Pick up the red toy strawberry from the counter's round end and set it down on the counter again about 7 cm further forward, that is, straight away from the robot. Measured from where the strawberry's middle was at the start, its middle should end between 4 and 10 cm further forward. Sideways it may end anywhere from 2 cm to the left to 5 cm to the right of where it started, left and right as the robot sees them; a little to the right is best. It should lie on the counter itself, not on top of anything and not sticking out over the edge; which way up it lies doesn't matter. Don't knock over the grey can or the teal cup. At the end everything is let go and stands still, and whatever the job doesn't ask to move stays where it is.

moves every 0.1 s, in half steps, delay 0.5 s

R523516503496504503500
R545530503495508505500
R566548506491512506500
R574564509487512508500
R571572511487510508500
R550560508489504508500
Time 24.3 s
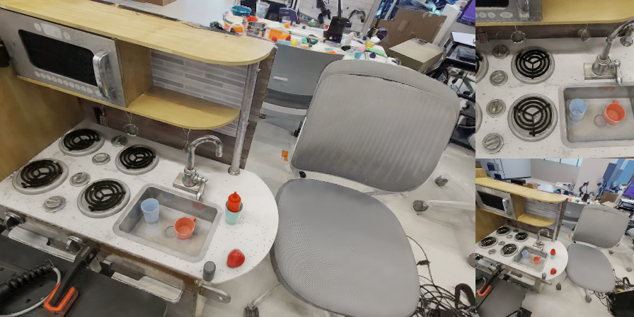C543 R431555308528565570595494468074

R550560506491504507500
R554564506489504508500
R564576506487508510500
R551570504487506510500
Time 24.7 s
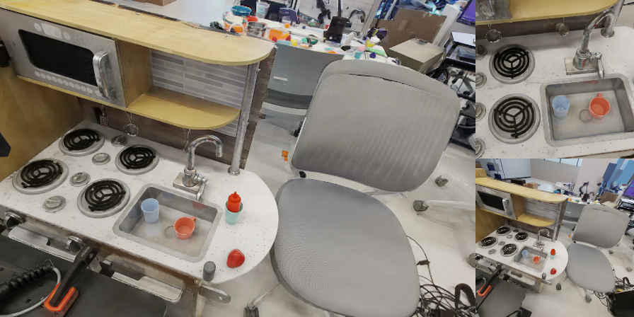C543 R443561308533569565591495459074

R549566504489506510500
R554560506491506507500
R566564508491508507500
R556556507493506505500
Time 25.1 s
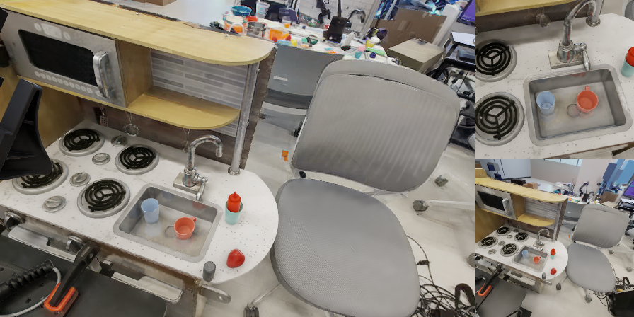C543 R453570309534573559588497453074

R554556508493506505500
R556558507493508507500
R566564508491510507500
R555560503491508507500
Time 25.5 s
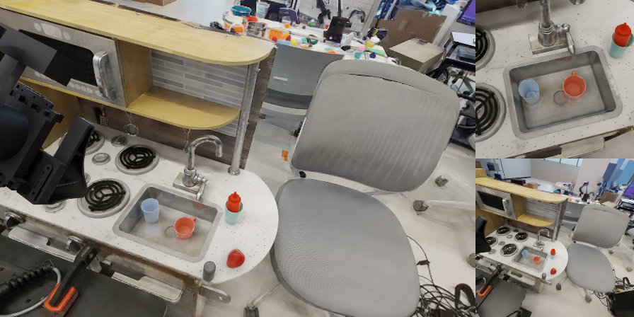C543 R462579309534577553586498448074

R551564500491508507500
R553566500491508507500
R563572502491510507500
R555564500491510507500
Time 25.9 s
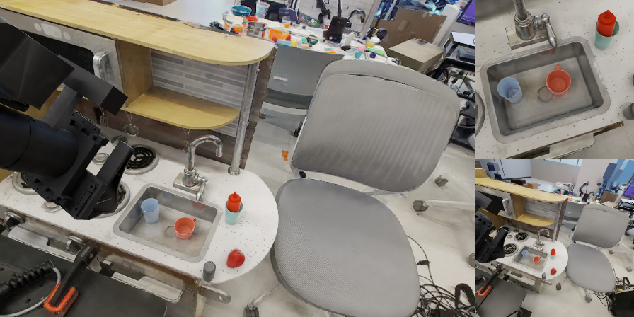C543 R469585310535580549583498444074

R550568496489510508500
R550570496489512508500
R560578497489514508500
R549572490489512508500
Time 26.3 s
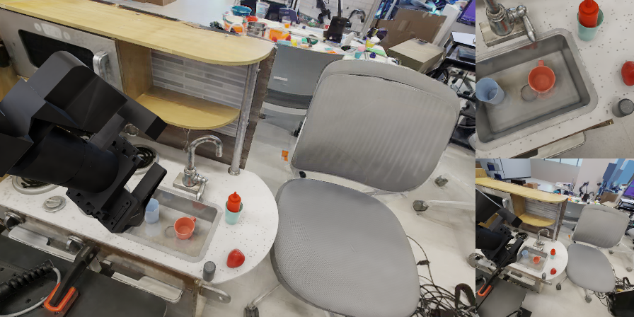C543 R477593310535583544580499440074

R548578486487514510500
R549578488487514510500
R557584491485516510500
R540578484485514510500
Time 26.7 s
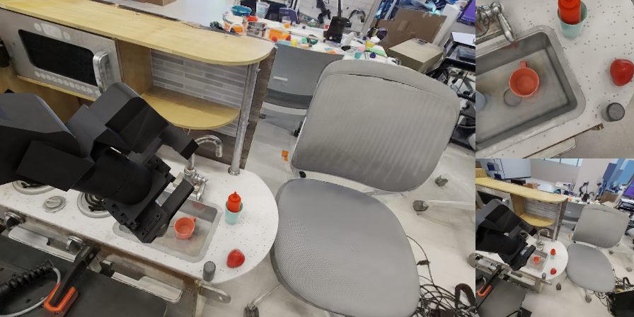C543 R485601312534585540577499437074

R532584475484516513500
R526582472482516515500
R529578477484514513500
R525576476484514513500
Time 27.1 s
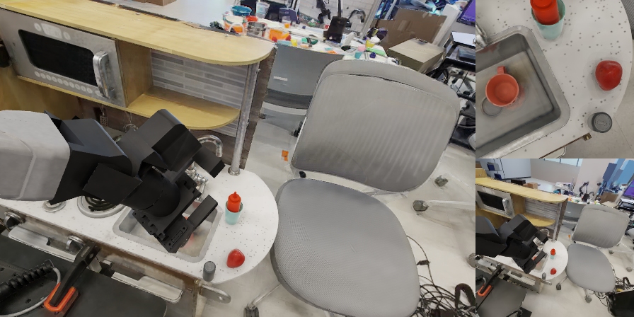C543 R495610313535586536574499433074

R514570472484512515500
R506560473486510514500
R502554473488508512500
R498550472488508512500
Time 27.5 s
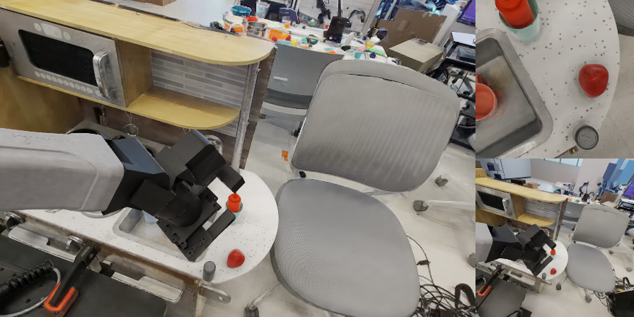C543 R502619313535588531569497428074

R498550474488508512500
R500552476488508512500
R500554474488508512500
R498554472488508512500
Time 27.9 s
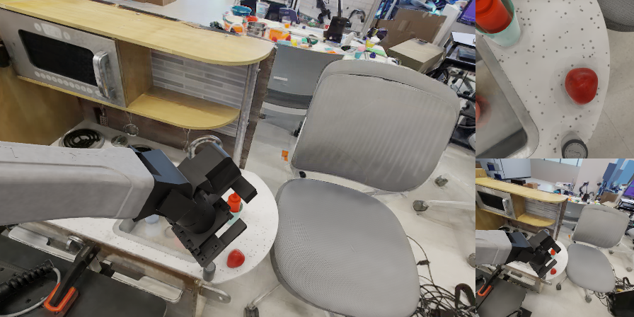C543 R505623312534590528567497426074

R493550471488508512500
R490544473489506510500
R488540474489506510500
R488538476489504510500
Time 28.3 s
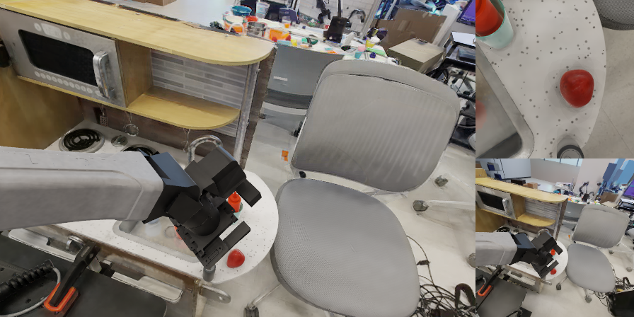C543 R507625313534590527566497425074

R488538476489504510500
R488538476489504510500
R488534478491504509500
R491524483493502507500
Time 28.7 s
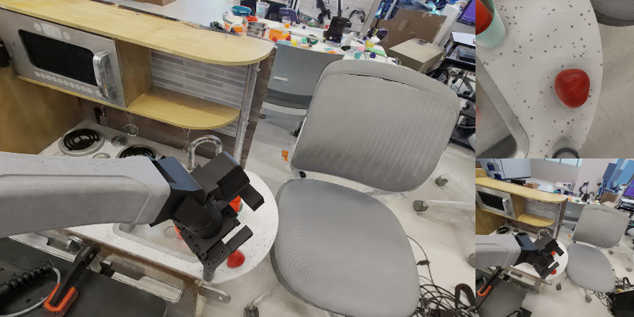C543 R508626312534591525565497424074

R496508490
hold
R503494506
R503494506
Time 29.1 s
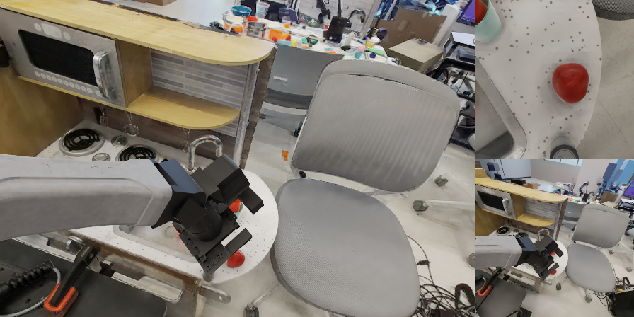C543 R507630310531592522565496424074

R503494506
R503494506
R503494506
R503494506
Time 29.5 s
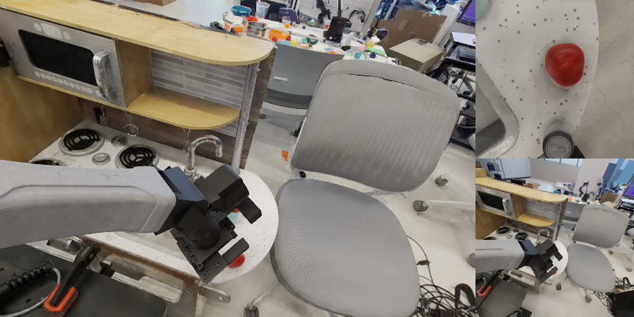C543 R506631309530593520564496423074

R503496504
R501498504
R501498504
R527502518507500493500
R552504534510502486500
R552506532510502486500
R558524531510502486500
R557538527508502489500
R561542525508502489500
R558556523510504486500
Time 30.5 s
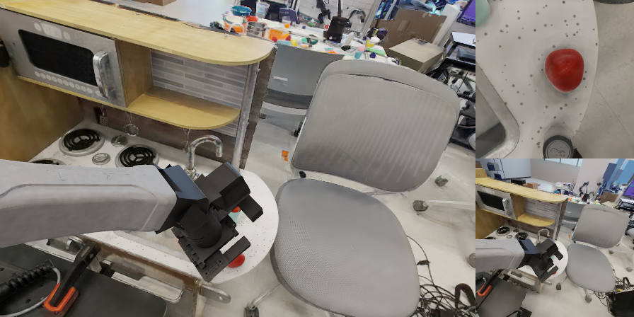C543 R509630311532592522564496423074

R554566520512504486500
R549564519512504486500
R539568514508502489500
R528562508507502493500
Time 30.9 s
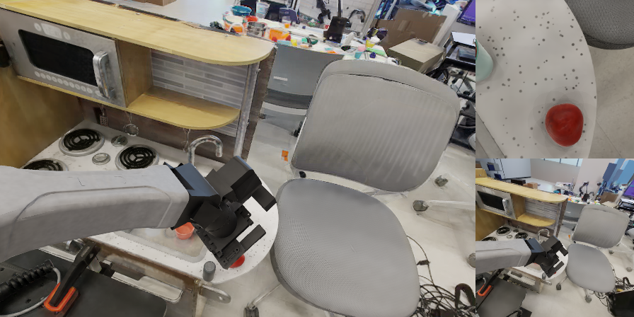C543 R518632318540587528563496423074

R523552504505502493500
R519544503503502495500
R516538501
R514534500
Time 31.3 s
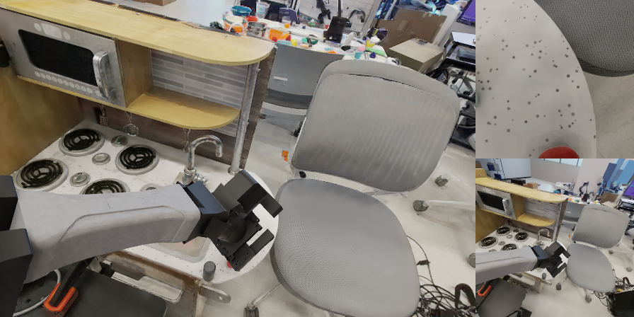C543 R524642321545583532562496422074

R510530496502502498500
R505530493
R505532491
R502538489
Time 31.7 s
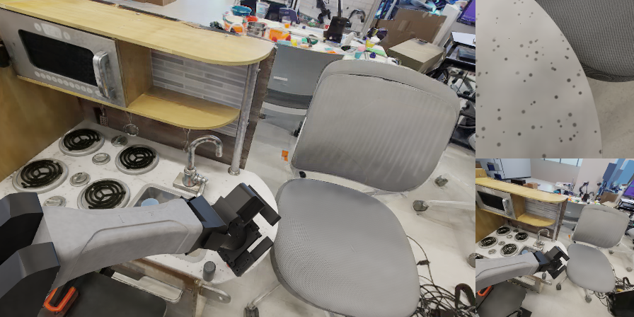C543 R527648322547582533562496422074

R498546488
R496544486
R498534486
R502522489
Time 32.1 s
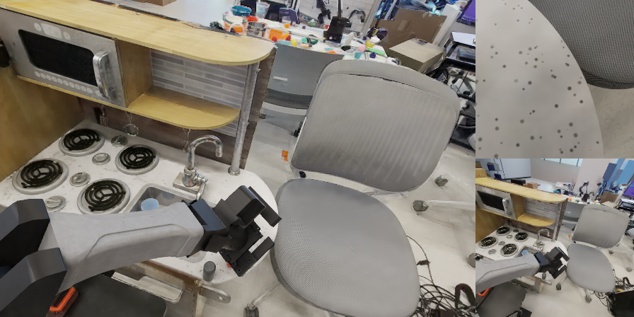C543 R528649323549580534562496422074

R505516491
R503516491
R503516491
R503516491
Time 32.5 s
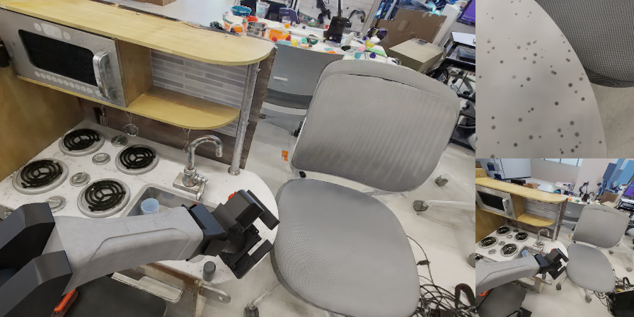C543 R527653323548581534562496422074

R499516492
R497512494
hold
R498496502
R498496502
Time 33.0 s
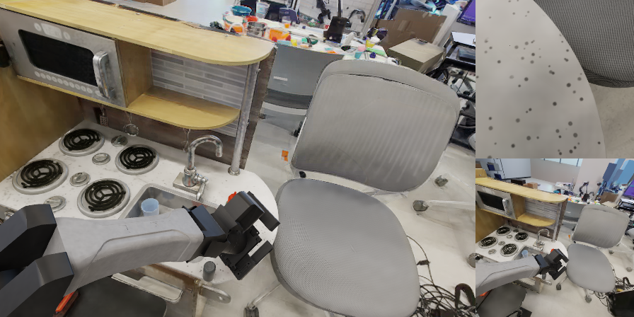C543 R528653322549580534562496421074

R498496502
R498496502
hold
hold
